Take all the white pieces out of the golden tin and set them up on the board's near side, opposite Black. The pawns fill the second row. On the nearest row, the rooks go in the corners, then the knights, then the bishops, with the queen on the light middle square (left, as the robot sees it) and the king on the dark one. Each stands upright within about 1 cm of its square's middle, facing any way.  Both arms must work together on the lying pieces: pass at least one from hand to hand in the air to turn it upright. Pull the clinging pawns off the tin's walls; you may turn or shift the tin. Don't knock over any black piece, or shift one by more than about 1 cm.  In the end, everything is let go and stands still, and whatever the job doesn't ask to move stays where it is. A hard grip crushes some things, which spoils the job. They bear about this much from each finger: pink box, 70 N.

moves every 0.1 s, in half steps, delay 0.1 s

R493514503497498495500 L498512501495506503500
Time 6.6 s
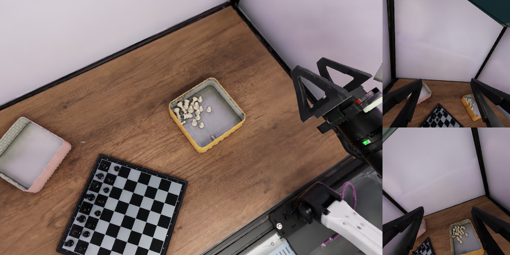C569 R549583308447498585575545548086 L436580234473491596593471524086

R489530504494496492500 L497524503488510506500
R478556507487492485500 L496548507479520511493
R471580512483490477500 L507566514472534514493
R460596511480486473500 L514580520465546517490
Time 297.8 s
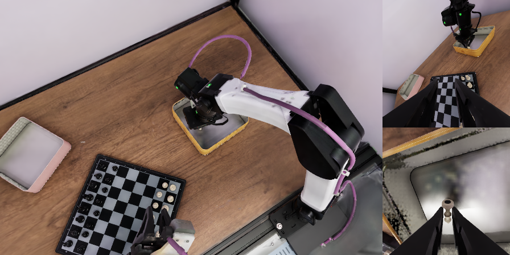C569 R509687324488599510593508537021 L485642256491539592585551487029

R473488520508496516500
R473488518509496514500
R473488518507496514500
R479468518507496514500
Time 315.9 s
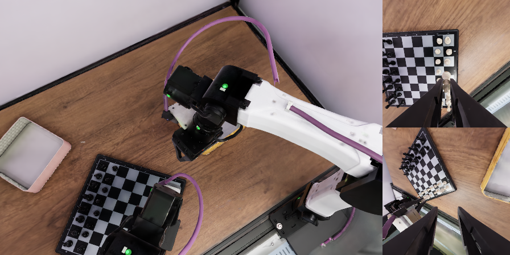C569 R500648287468592476566540564038 L485665252504598522595503469012

R539492544551460526505 L499574479488496497500
R537488546553460527506 L497572485490496500500
R535488545553460527500 L498562489492496498500
R535490543553460527500 L499540494494496499500
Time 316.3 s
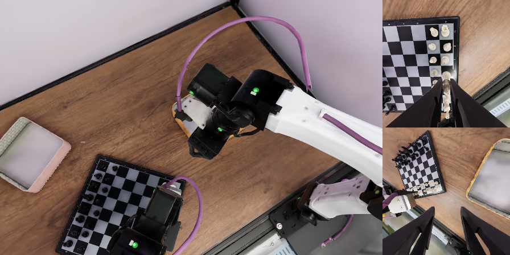C569 R508647292462592488550531581046 L485674250504598518595502469012

R531488542552462524500 L500526492494496499500
R518490535541470520500 L498518489494496499500
R513490532537472519500 L495518485492496500500
R512492529533476516500 L496518483492496500500
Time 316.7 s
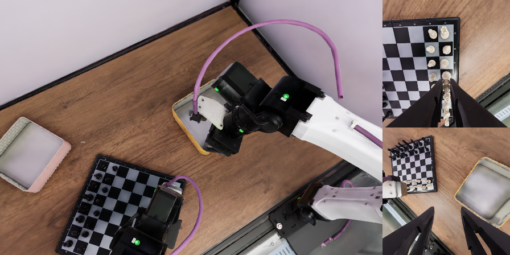C569 R514646296455589498535519592047 L485675251505598519595501469012

R516496526531478516500 L494520482490496500500
R513490522529480515500 L496518483492496500500
R508488518527480517500 L496512489494498501500
R506490518525482516500 L497506493
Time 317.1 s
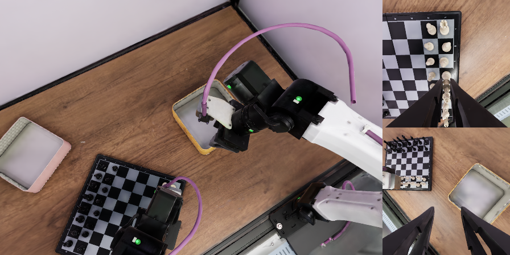C569 R517646299451587504526510596047 L485677249505598517595500470012

R507492516523482516500
R505492515521482515500
R500490510517486514500
R494490507512488511500
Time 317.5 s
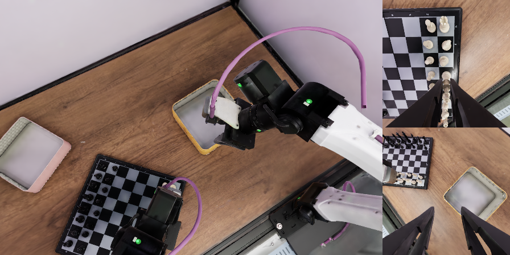C569 R520646301448585508520502598047 L485678249505599516596500470012

R491492502508492510500
R489492502506494510500
R491492502506496510500
R491492502506496510500
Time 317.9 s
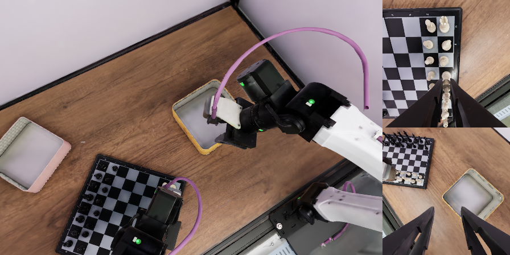C569 R520646301447584509517500599047 L485678249505599516596500470012

R493494503504498507500
R496494501503498505500
R498498501
hold
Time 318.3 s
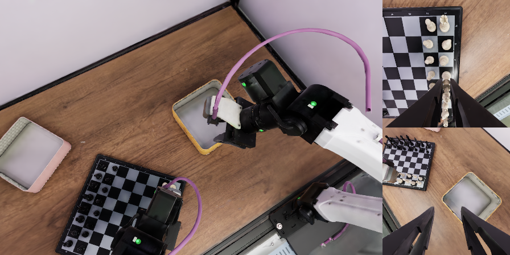C569 R519645301444582510515499599047 L485678249505599516596500471012

hold
hold
hold
hold
L500500500500500500514
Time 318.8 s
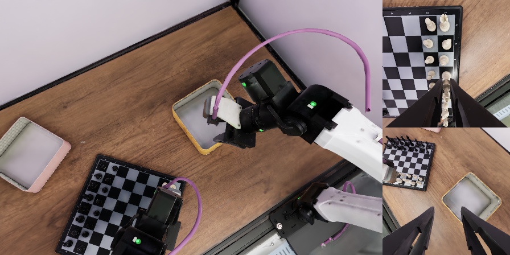C569 R519645301444582510515498599047 L485678249505599515596500471012

L500500500500500500514
L500500500500500500512
hold
hold
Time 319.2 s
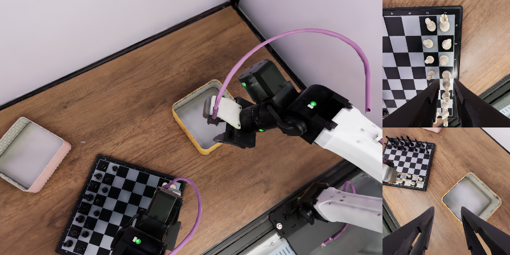C569 R519645301444582510515498599047 L485678249505599515596500471025

hold
L498480500
L499460498
L482436496505502497500
L467412500514506493500
